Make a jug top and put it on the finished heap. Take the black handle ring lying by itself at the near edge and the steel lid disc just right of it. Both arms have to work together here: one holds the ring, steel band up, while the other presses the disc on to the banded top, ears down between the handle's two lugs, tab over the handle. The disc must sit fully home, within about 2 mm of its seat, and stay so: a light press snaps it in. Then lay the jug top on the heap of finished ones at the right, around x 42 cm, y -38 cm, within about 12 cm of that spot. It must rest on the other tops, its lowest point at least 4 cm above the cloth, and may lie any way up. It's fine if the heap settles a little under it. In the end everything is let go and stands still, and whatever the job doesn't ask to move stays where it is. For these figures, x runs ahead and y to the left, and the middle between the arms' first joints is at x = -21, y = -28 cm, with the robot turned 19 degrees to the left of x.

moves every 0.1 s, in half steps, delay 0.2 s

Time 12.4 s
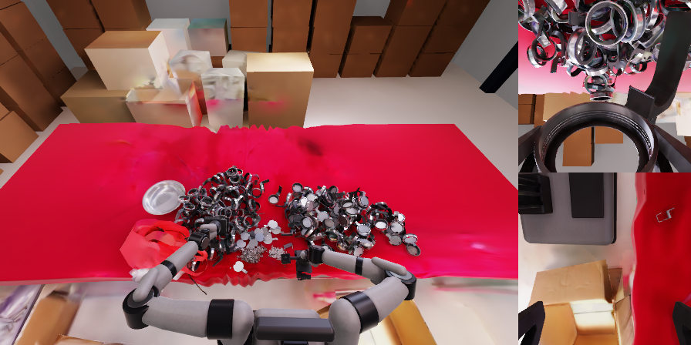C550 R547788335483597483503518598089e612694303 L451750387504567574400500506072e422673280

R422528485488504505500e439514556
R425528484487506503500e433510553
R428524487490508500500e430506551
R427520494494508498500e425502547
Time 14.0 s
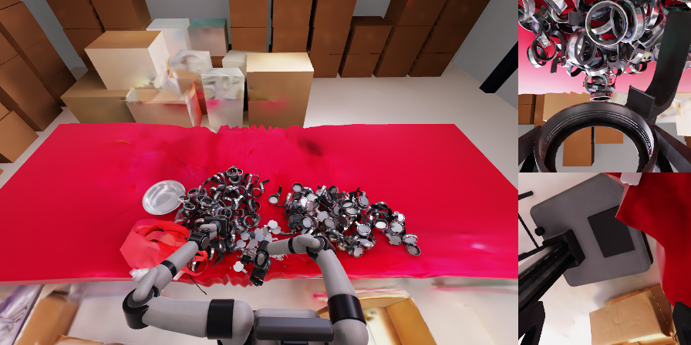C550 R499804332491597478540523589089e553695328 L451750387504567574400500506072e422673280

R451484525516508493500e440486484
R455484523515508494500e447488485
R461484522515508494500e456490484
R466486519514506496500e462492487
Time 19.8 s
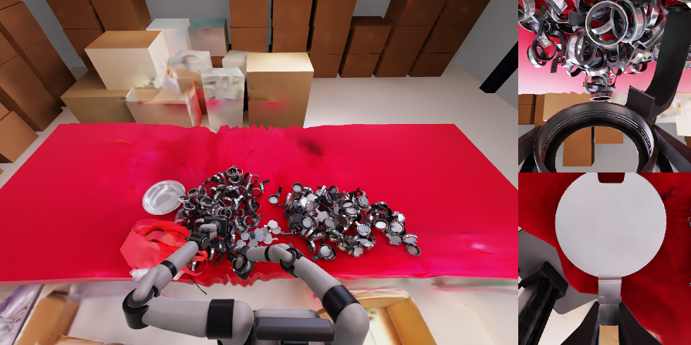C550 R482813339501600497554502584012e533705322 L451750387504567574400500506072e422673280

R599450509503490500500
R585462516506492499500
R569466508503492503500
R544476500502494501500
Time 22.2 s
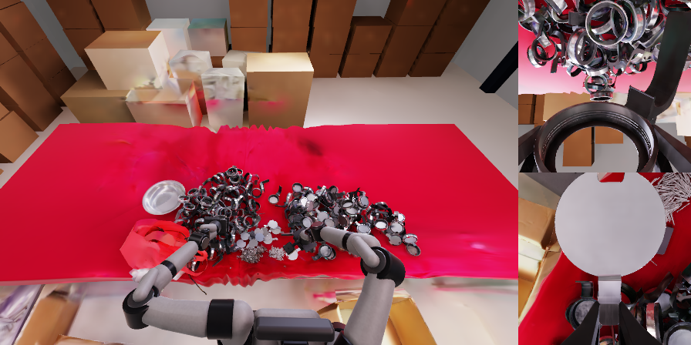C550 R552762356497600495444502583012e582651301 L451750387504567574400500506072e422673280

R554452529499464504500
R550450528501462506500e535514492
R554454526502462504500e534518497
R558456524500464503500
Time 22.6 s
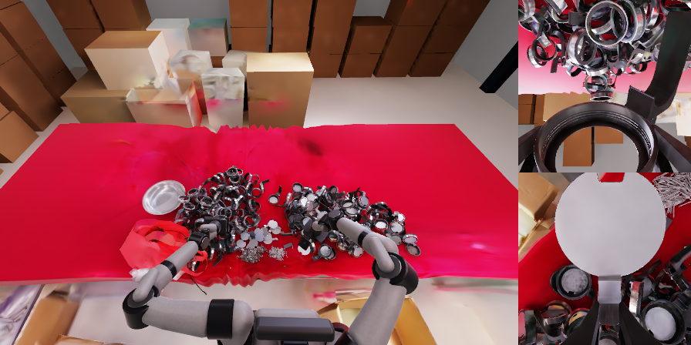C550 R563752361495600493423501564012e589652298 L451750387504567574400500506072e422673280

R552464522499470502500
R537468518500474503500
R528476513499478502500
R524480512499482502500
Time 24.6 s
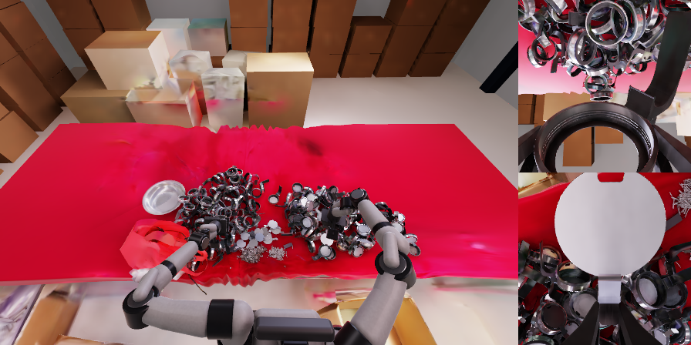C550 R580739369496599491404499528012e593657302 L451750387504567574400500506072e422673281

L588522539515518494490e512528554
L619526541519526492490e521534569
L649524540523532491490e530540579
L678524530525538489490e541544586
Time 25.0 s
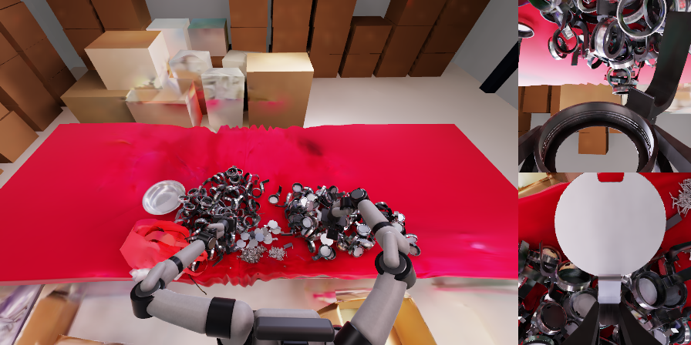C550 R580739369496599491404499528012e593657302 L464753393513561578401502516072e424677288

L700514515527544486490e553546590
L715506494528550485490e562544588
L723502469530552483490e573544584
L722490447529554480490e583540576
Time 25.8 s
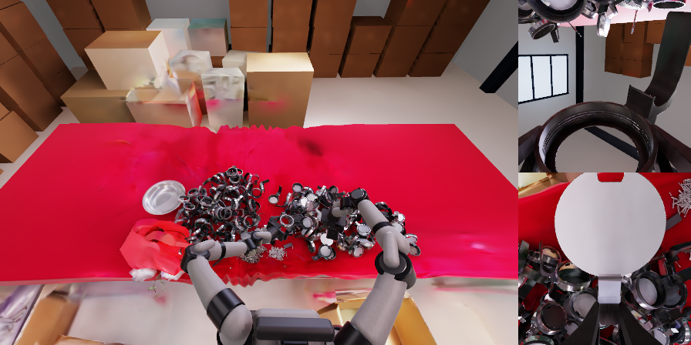C550 R580739369496599491404499528012e593657302 L541755385572520566432503573072e447693319

L609476406515538481490e563516524
L575480427511528486490e548512517
L544488456508518494490e529506509
L517496486504506498490e512502505
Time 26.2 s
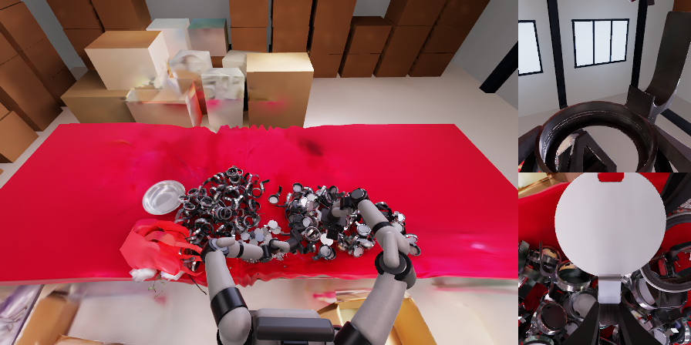C550 R580739369496599491404499528012e593657302 L568750365590502543457501590072e461697326

hold
hold
hold
hold
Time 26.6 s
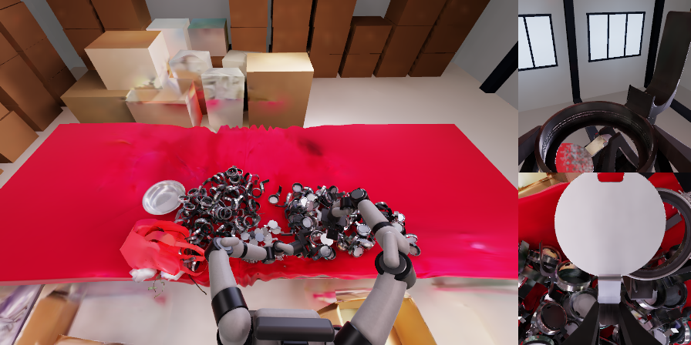C550 R580739369496599491404499528012e593657302 L571749361593500538462499593072e464697327

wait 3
R495502503
R491504508
R484508513498500499500
R482510516
R480510518498498496500
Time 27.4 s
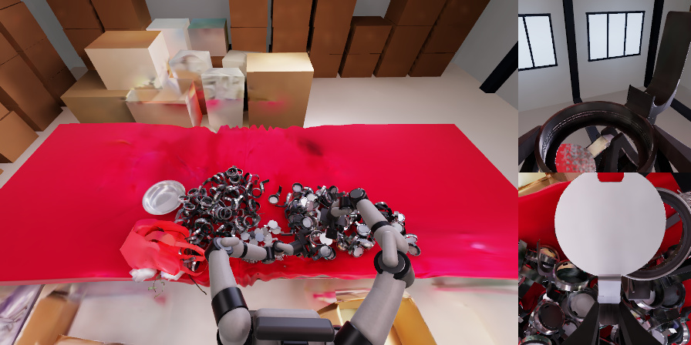C550 R579739370496599490404499528012e592658303 L571749362592499538462499592072e464697327

R482510516
R482512516
R483516514498500496500
R492512509
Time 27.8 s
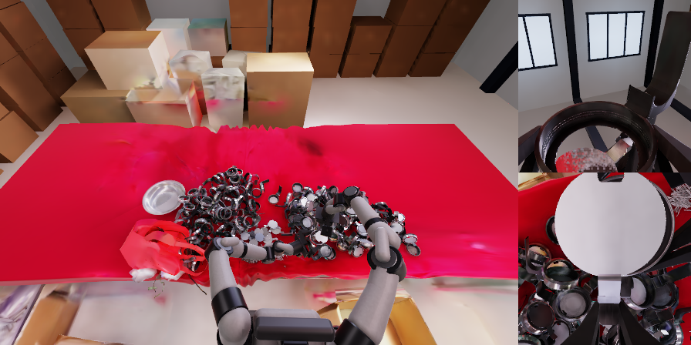C550 R574741373497599490404499526012e589660307 L571749362592499538462499592072e464697327

R496514505
R499514504
R501516506
R499510504
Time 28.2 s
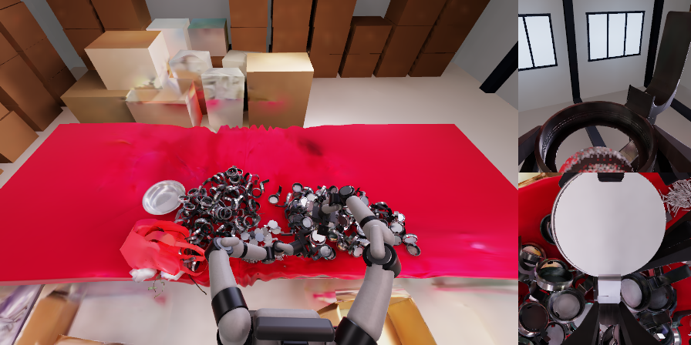C550 R572743375498599489403501526012e588661309 L571749362592499538462499592072e464697327

R500508503
R503508503
R503512500
R501514498
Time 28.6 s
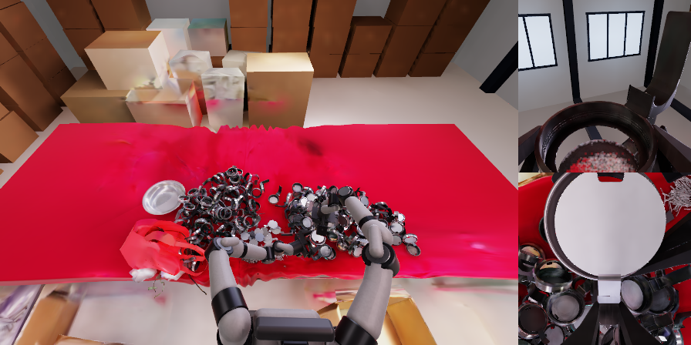C550 R572745375498599489404501526012e588662310 L571749362592499538462499592072e464697327

R500514500
R501512498
R498506499
hold
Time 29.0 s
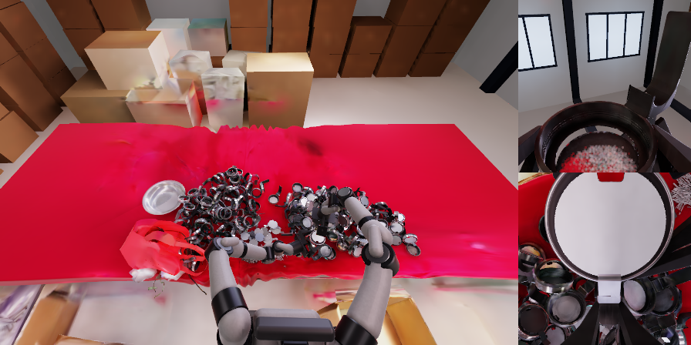C550 R573747375498599489404501527012e588663310 L571749362592500538462499592072e464697327

hold
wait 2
R498502499501500498516
R500502500500500500516
R501500498500500500511
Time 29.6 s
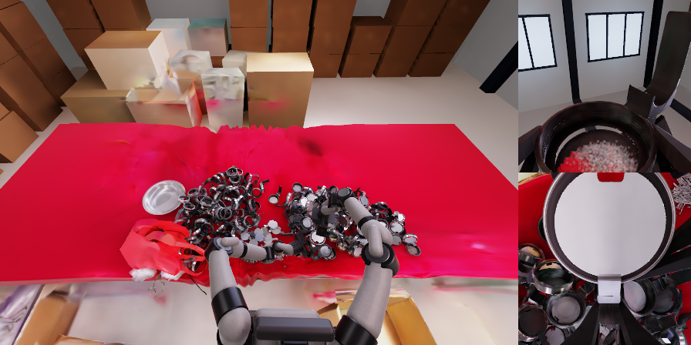C550 R573748376498599489404501527015e588663310 L571749362592500538462499592072e464697327

R503498500
R503498500
R504502498
hold
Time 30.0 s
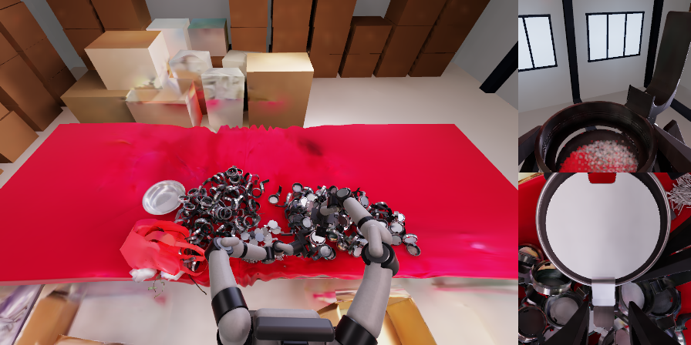C550 R572748375498599489404501527027e588663310 L571749362592500538462499592072e464697327

R502488501
R502474501
R499466486
R497462472502498501500
R493476455
R488490449
R487502456
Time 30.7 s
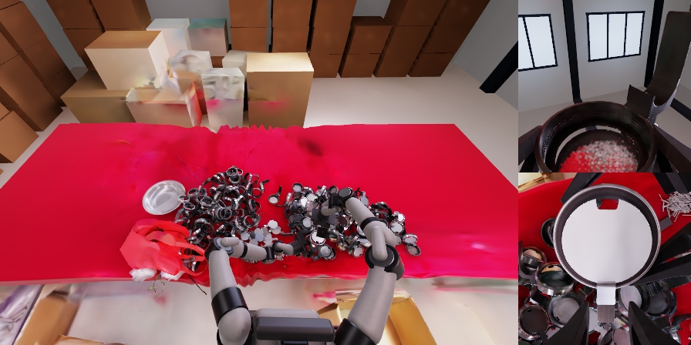C550 R571743371499599489403502525027e589659306 L571749362592499538462499592072e464697327

R490506468
R497512485
R501518493
R500518500
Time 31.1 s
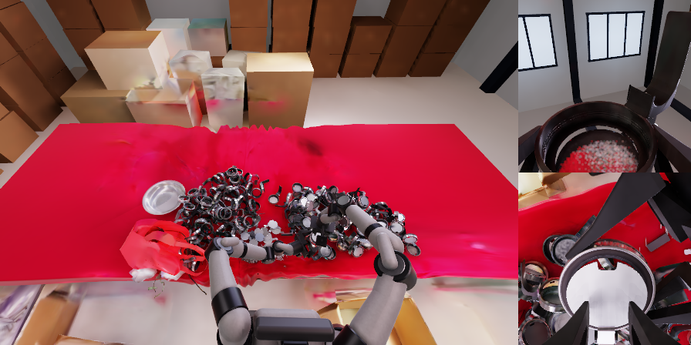C550 R569744363498599489403501525027e591655300 L571749362592499538462499592072e464697327

R501518498
R501516498
R501510498
R501484498 L500496500
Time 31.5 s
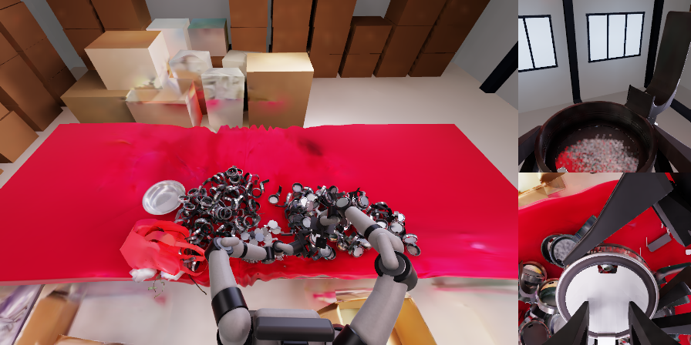C550 R569746363498599490403501525027e591655300 L571750362592500538462499592072e464697327

R501458498 L500496500
R515434489507494501500
R531418487518488500500
R546434476526482500500
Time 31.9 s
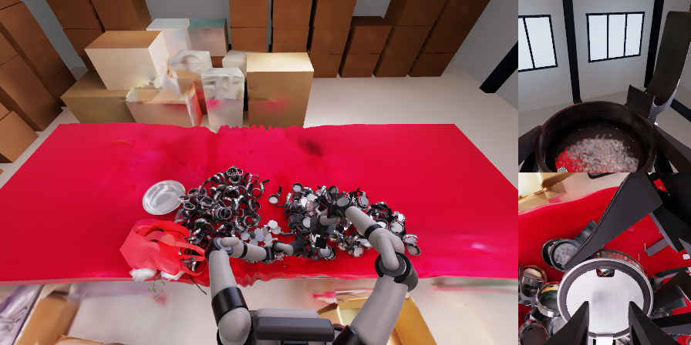C550 R569743361498599489403501524027e592654298 L571750362592500538462499592072e464697327

R545456470527478502500
R546464466526478500500e536486413
R548462467527478502500e533494410
R544460469526480500500
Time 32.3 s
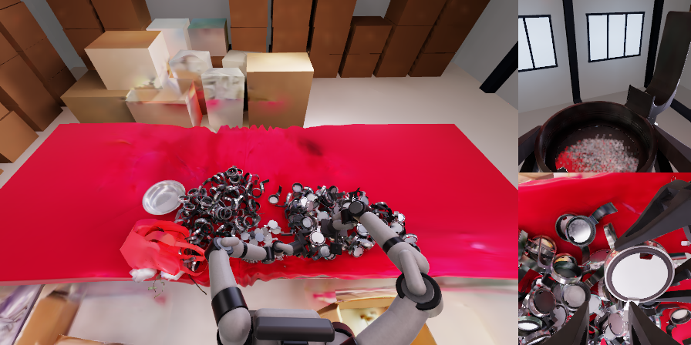C550 R578732356499600505401499510027e598649283 L571750362592500538462499592072e464697327

R539468472522484502500
R522478482514490501500
R516480487512490502500
R515480489512488502500
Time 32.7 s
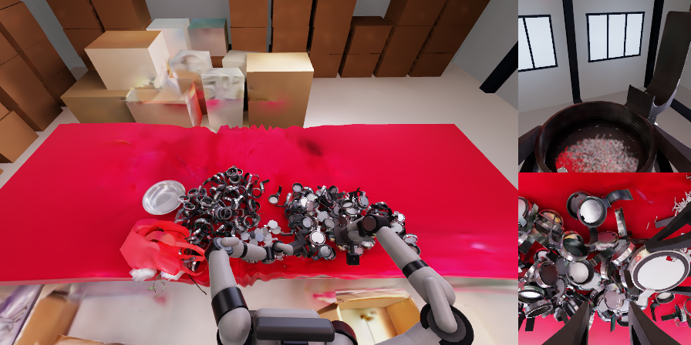C550 R587726350497598520400498497027e604649268 L571750362592500538462499592072e464697327

R513484490509494502500
R512488492508496499500
R506488492508492499500
R508486494507494501500
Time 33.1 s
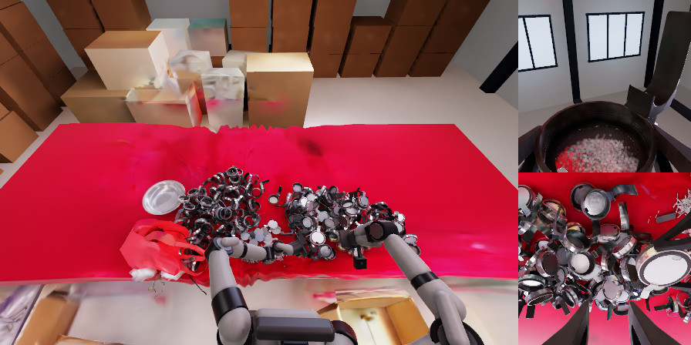C550 R590724348496596526400498491027e606651261 L571750362592500538462499592072e464697327

R505488497506498502500
R503490497504496501500
R503490497506496499500
R505488497506496499500
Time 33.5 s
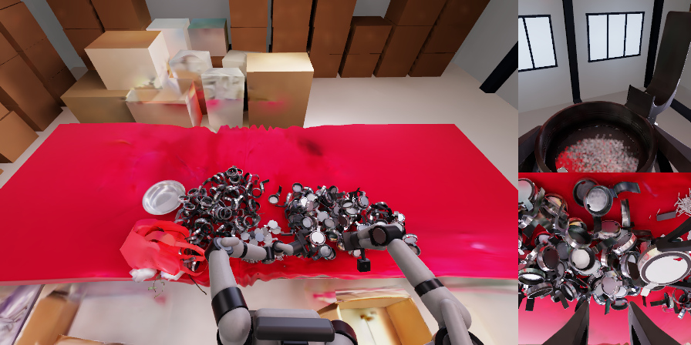C550 R592723347495595529401498488027e607652258 L571749362592500538462499592072e464697327

R504488495507496501500
R505490497506496499500
R501492498
R499494502
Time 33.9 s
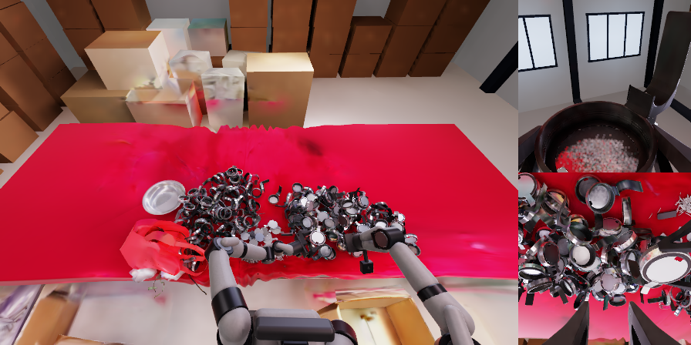C550 R593722346495595532401499485027e608653255 L571749362592500538462499592072e464697327

R496494502
R496494502
R497494500
hold
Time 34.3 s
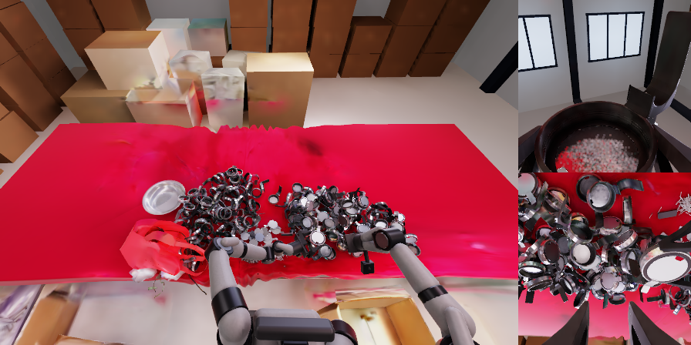C550 R593721346495594533401500484027e608653254 L571749362592500538462499592072e464697327

hold
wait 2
L502498501498500499490e500502500
L504494508495498496490e502504501
L509486518492494491490e504506501
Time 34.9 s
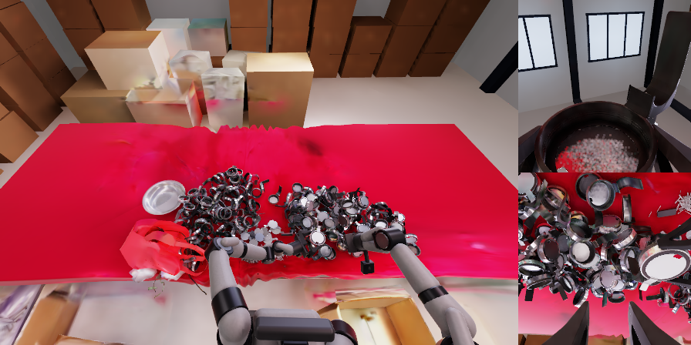C550 R593721346494594533401500484027e608653254 L571749362592500538462499592072e464697327

L511480525487490487490e507510504
L517478530484488484490e510514503
L518474538480486481490e512518505
L517470542475484477490e515520504
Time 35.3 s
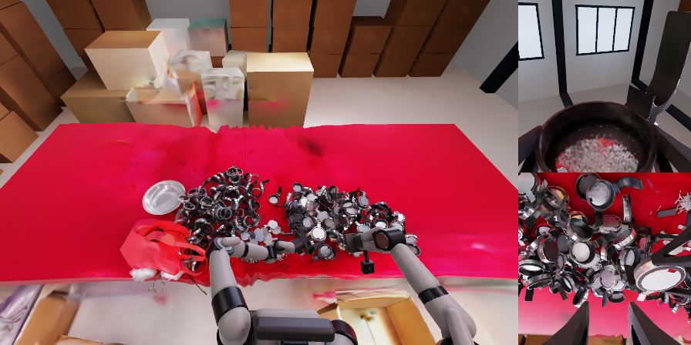C550 R593721346494594533401500484027e608653254 L573745366590496544456507590072e465698327

L515470548472480474490e515522504
L512470554469478472490e517524504
L510474557466476469490e519526505
L504478561463476467490e520526504
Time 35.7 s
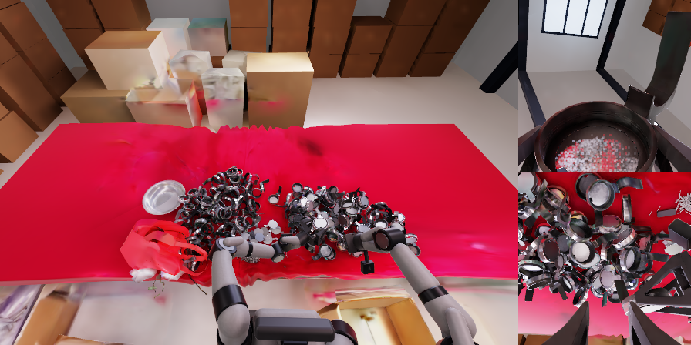C550 R593721346494594533401500484027e608653254 L575738377581490558448531579072e467702328

L500484560460476464490e520528504
L496490561458474463490e522528502
L492500560455474463490e523530503
L488510558452474461490e523530501
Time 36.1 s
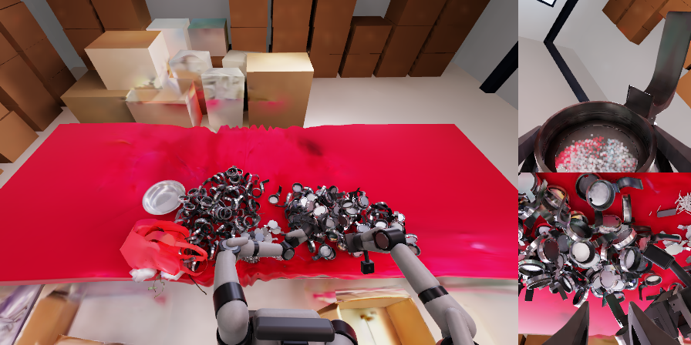C550 R593721346494594533401500484027e608653254 L576732390566490575447564555072e471707329

L485522553451472459490e523530501
L487532544449474461490e524530499
L489538535447476461490e523528498
L490544528447476461490e523528498
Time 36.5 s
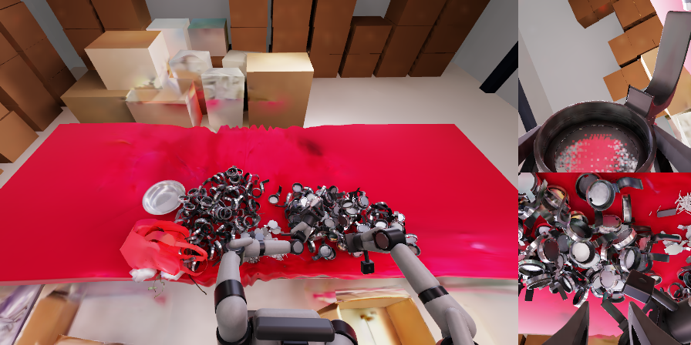C550 R593721346494594533401500484027e608653254 L572734402548503588462591518072e476712329

L494550516447478461490e523528498
L502554507447480461490e524526496
L504554498447480464490e522526495
L510554490448482465490e522524495
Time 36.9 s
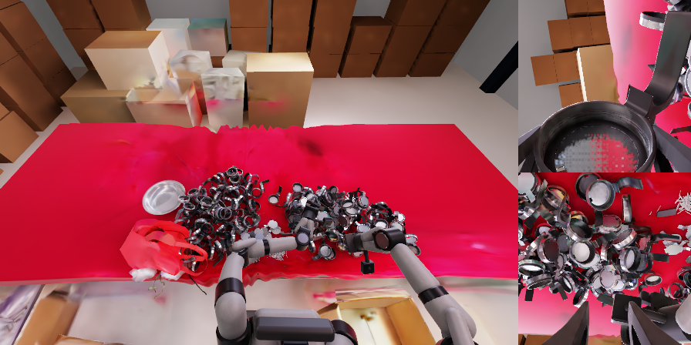C550 R593721346494594533401500484027e608653254 L570742408536526589490596476072e480718329

L517552480448486465490e519522495
L519548477450486466490e519522495
L520540475453488469490e518520494
L525534469456490472490e518518494
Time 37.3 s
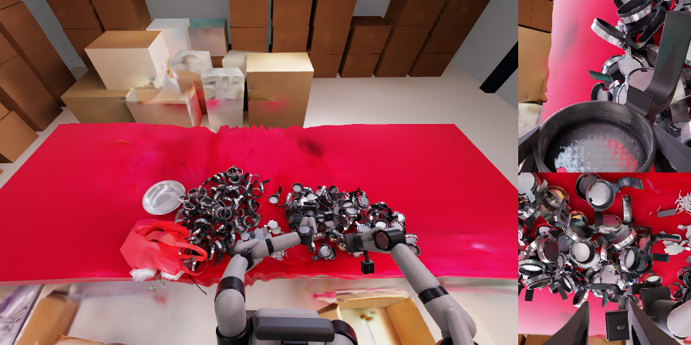C550 R593721346494594533401500484027e608653254 L572752406535550579518579442072e483722328

L525528469459492474490e515516494
L525522469465494476490e514514496
L523518472470494480490e512512495
L520516475473494483490e511512496
